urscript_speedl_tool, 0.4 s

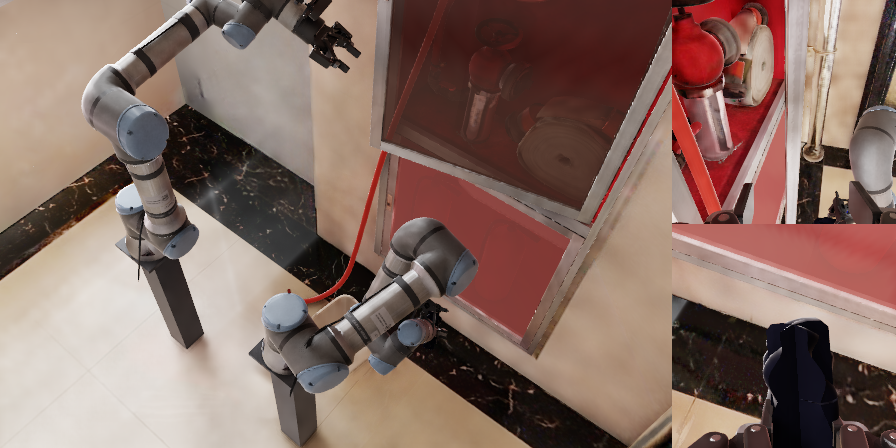R 314 1891 1015, 33 81 48, 91 -15 -38, 36. L 42 1070 1353, 79 47 -40, -45 0 -89, 66. Camera 2253, 0 79 61, 100 0 0

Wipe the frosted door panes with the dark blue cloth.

speedl(in_tool([0.026, -0.117, 0.033, 0.19, -0.10, -0.29]), a=5) # right
rq_move(255) # right
speedl(in_tool([0.000, 0.000, 0.000, 0.00, 0.00, 0.00]), a=5) # left
rq_move(63) # left
